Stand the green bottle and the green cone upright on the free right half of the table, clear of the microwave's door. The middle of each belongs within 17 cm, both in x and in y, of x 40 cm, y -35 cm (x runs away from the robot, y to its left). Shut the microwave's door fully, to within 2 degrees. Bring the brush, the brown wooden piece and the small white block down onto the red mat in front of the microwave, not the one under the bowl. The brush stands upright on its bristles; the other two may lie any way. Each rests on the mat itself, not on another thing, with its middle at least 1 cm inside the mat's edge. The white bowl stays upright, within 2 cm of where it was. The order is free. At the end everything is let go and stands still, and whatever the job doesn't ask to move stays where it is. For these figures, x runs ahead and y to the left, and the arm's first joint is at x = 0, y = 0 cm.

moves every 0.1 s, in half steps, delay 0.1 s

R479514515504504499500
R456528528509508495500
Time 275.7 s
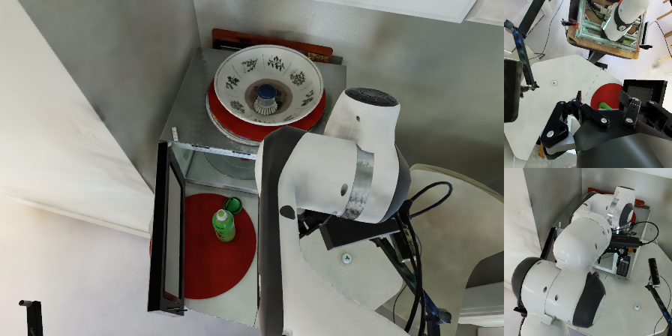C561 R526660292491595470405483473083e506577198

R453530531510508497500
R438540535510508497494
R432546538509508498494
R426554543509510498500
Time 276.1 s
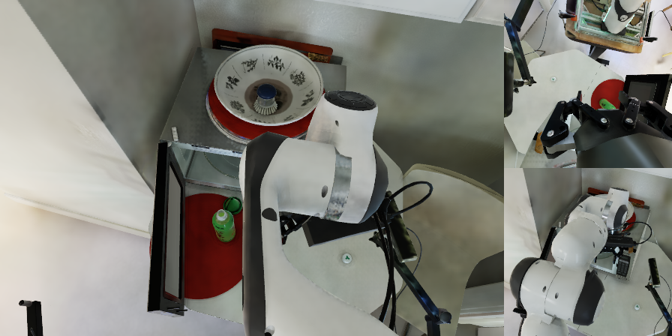C561 R520664297493596474404486475079e505577198

R443542532507508499500
R443544534507510499500
R440544537509510498500
R432550543512512498500
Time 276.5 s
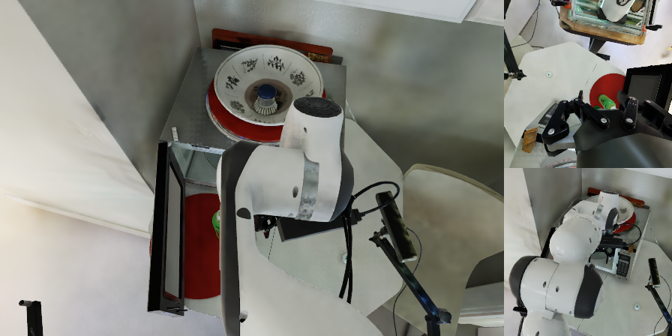C561 R512670302494597477403488477077e504578201

R443540532509510498500
R441542533509510498493
R438544535509512498493
R431550542512512498495
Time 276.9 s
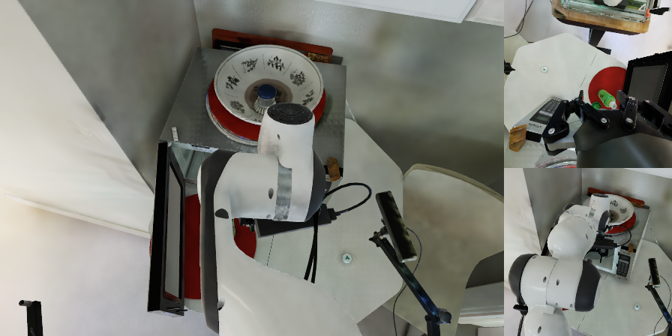C561 R504677307495598482402491480073e502578204

R445540530509510498500
R443542532509510498500
R441544536510512500500
R431550542512512498500
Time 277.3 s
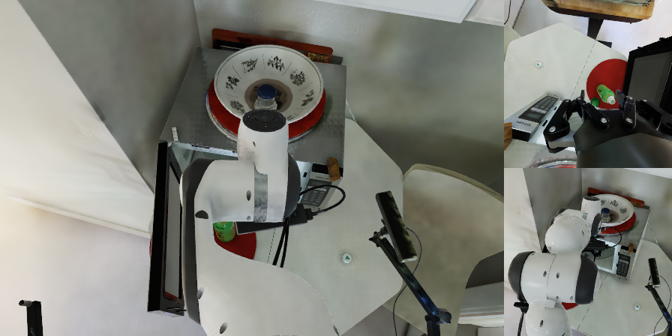C561 R496683313496599486402494483070e500579208

R445540530509510498500
R441544533507510499494
R441546536507510499494
R435550541509510498495
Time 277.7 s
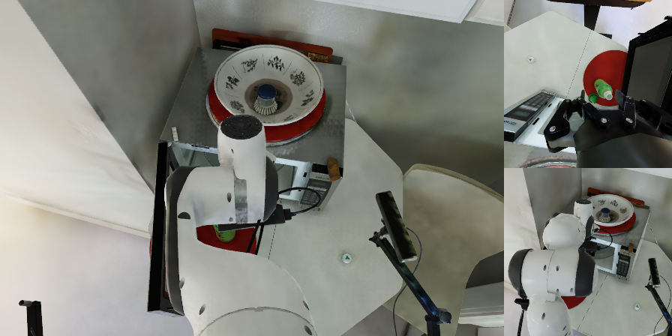C561 R488689318498600491401496486066e498580212

R447540533507508499500
R449538532507508499500
R456534531507508499500
R459530532507508499500
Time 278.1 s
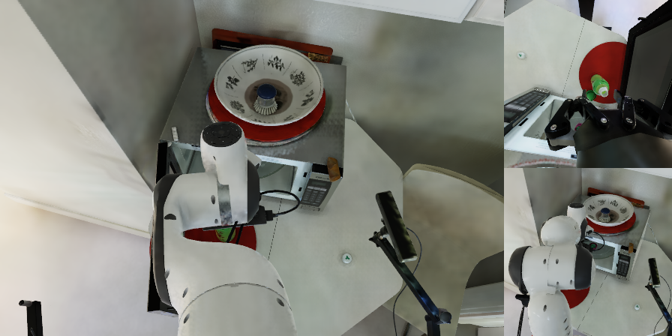C561 R480696322498600494401498489064e496582216

R462528529506506498500
R468524527504506499500
R478514521503506497500
R484514518503504497500
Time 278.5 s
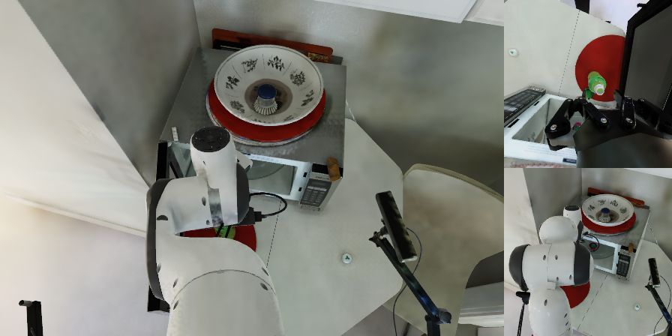C561 R475700325498600497400498492064e494583220

R488514517503504497500
R490516516503504497500
R490518513505504496500
R490518513505504496500
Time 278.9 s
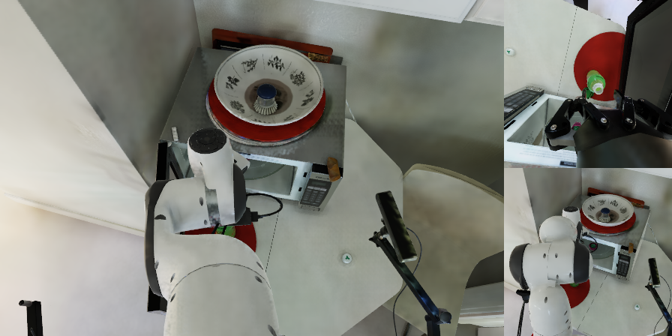C561 R474702326499600498400498493064e493584221

R489516512505504496500
R494512508
R497508505
R499504506
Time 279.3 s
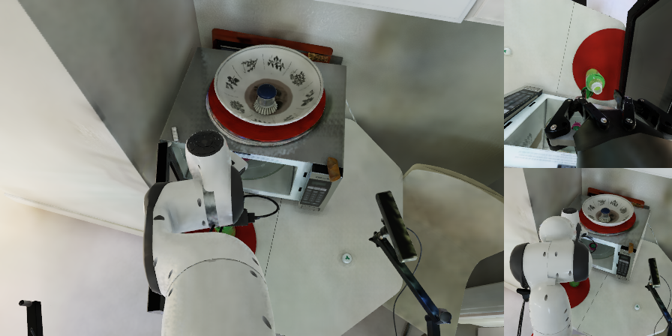C561 R473704327499600499400499494064e493584223

R501502504
hold
hold
hold
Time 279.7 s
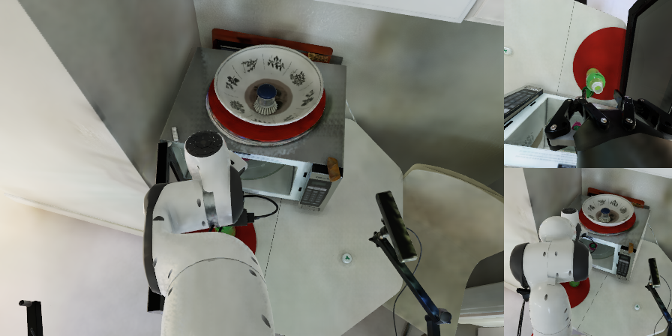C561 R473704328500600500400500494064e492585223

hold
hold
hold
hold
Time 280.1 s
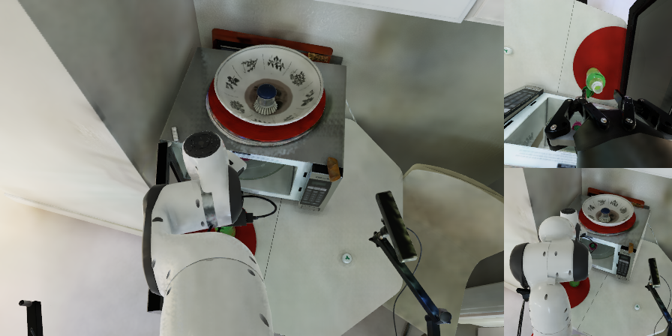C561 R473705328500600500400500495064e492585223

R498514501
R500528503
R498536504
R500538503
R498530501
R500522500
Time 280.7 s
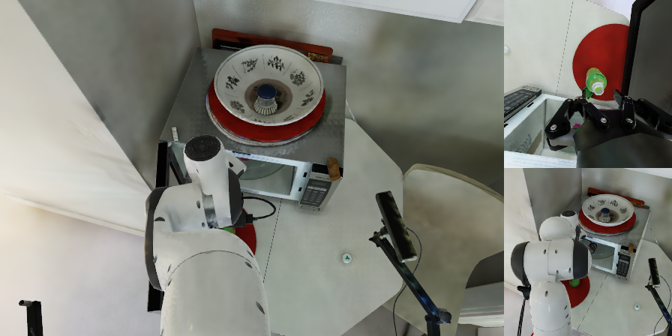C561 R473709329501600500400501494064e492586225

R499518498
R499516498
R499518498
R499520498
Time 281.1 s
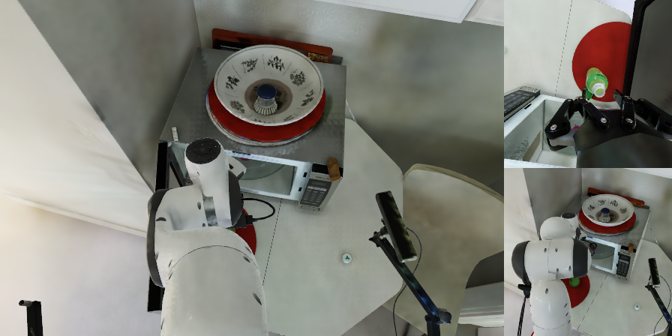C561 R473712329501600500400501494064e491587227

R499516498
R497510497
R497504497
hold
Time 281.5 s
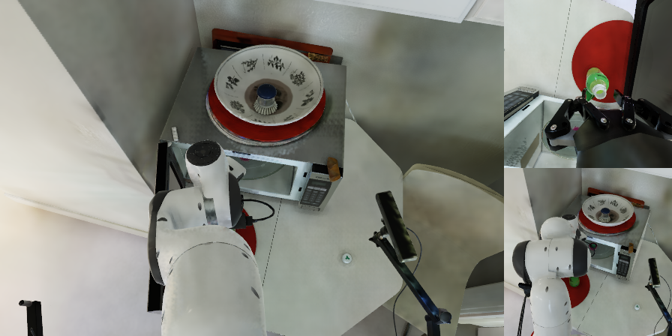C561 R473714329501600500400501494064e491588228

R497498497500500503460
R499498496500500503460
R499498496500500503460
R499498496500500503460
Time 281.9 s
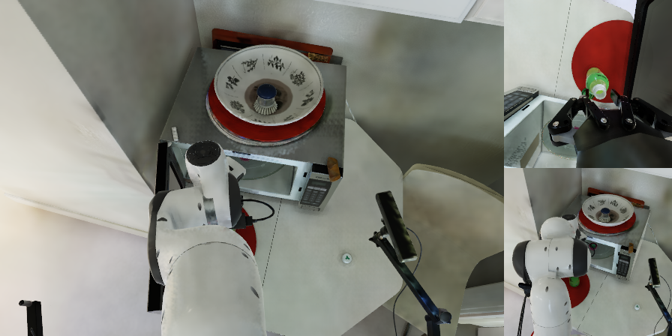C561 R473714329501600500400501494041e491588229

R499498496500500503460
R499498496500500503468
R499498496500500503473
R500498497500500503473
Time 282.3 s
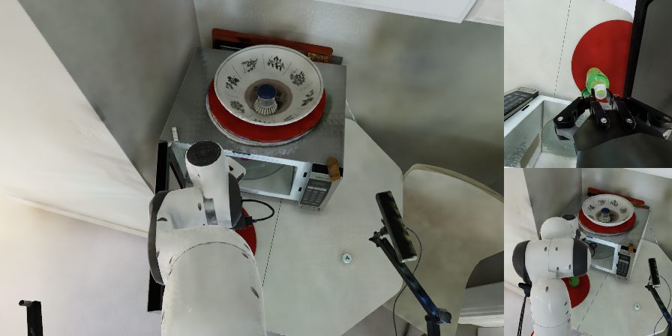C561 R472714329501600500400501495027e491588228

R500498497498498501473
hold
hold
hold
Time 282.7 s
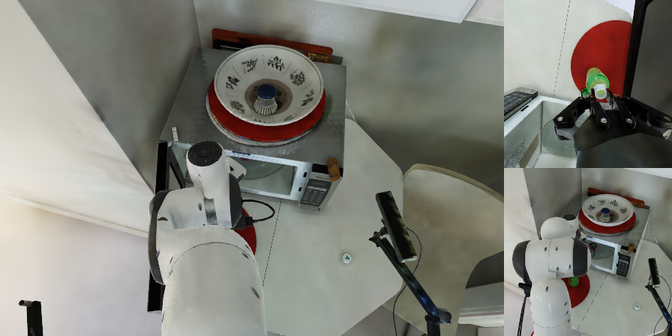C561 R472714329500600500400500494027e491588228

hold
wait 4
R517478496500504500490
R535456495500508500490
R562454490500510500490
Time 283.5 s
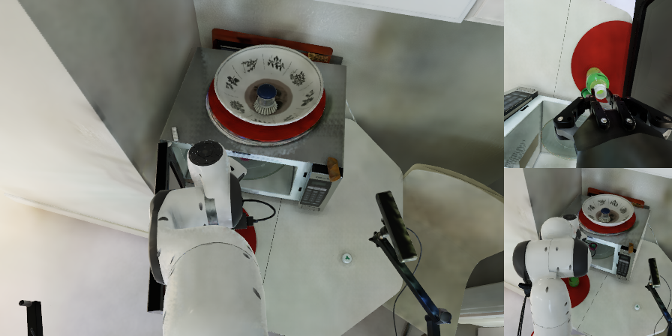C561 R473714329500600500400500495027e491587228

R584460485500510500490
R597474482499510498490
R573488484499508498490
R570494484499508498490
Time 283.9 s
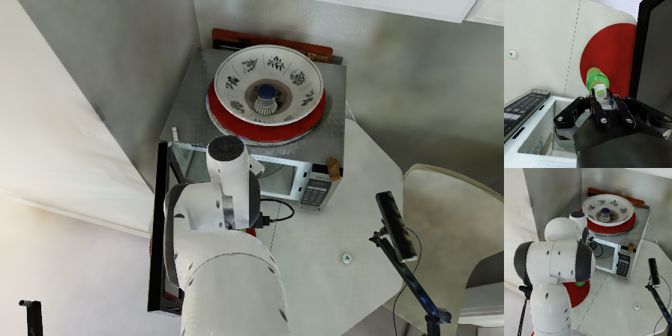C561 R486708328500600500400500500027e495585223

R571496485499508498490
R584496485500508500490
R566496489500506500490
R572496490500508500490
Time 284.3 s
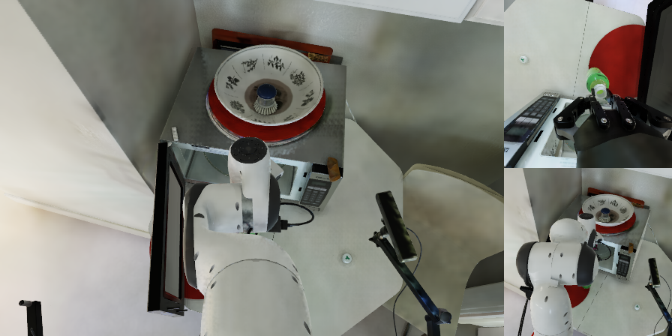C561 R496707326500600500400500504027e497584222

R574498489500508500490
R584498488502510499490
R565498491502508499490
R569498492502508499490
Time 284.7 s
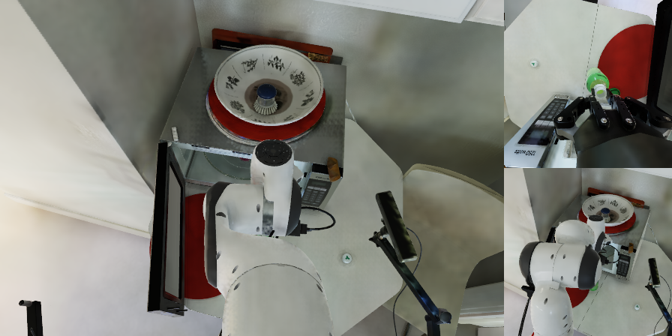C561 R507707324500600499400500508027e500583221

R575500493503508500490
R586500491503510500490
R569500495503508500490
R570502497503508500490
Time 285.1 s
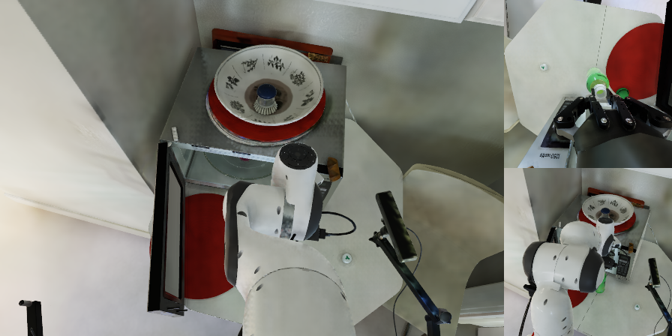C561 R518707322500600499401500512027e502583220

R573504497503508500490
R583506497502508499490
R567506499502506499490
R564512502503506497490
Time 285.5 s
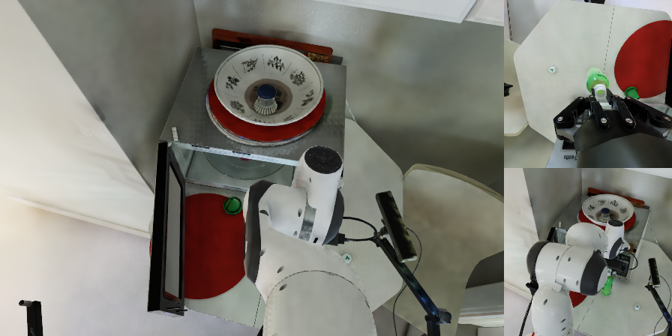C561 R529707320499600499401499516027e504583220

R556516505502506499490
R555520507503508497490
R552522509503508497490
R547520513503506497490
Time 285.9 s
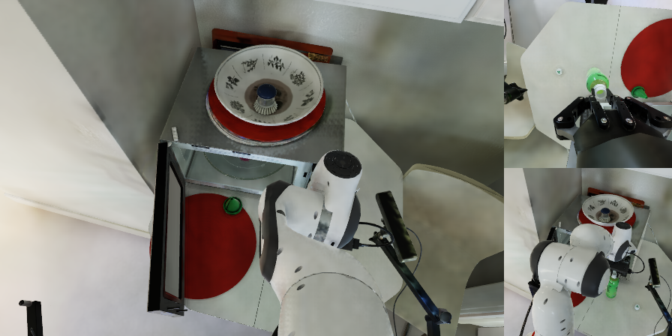C561 R537708317499600499402499520027e506583220

R534516516
R525520518
R519522520
R518526522
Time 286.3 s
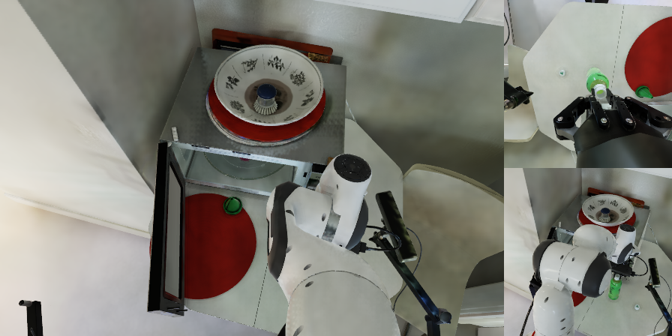C561 R540710317498600499402499521027e507584221

R519528520
R519530520
R521528519
R518520519
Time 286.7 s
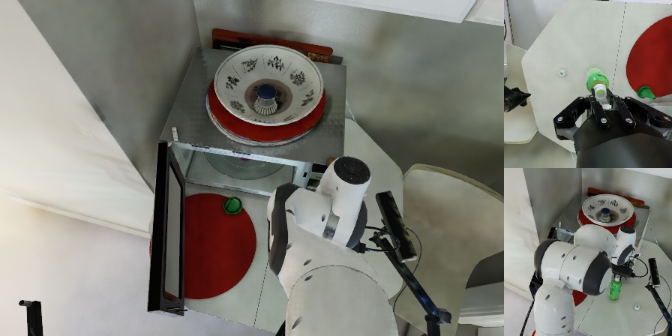C561 R541713317498600499402499521027e507584223

R515514519
R514510520
R514508520
R514508520
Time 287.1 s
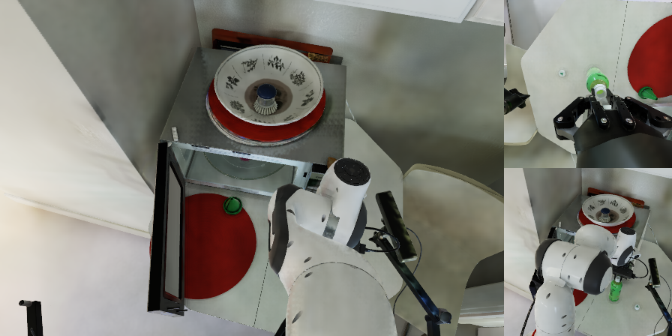C561 R541714317498600499402499521027e507585224

R511508517
R509506514
R503502510
R501500507
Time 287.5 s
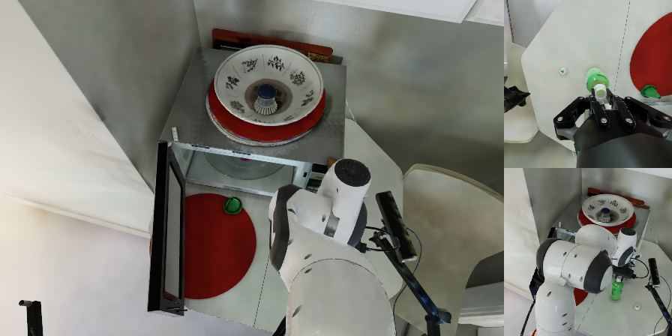C561 R543715319499600500402500522027e507585225

R498498504
hold
R496498498
R497498497
